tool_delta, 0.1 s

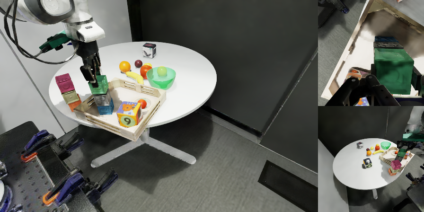R -242 325 523, -1 100 0, -4 0 100, 48. Camera 487, -1 66 76, 100 2 0

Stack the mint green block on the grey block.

R499502500500500500460
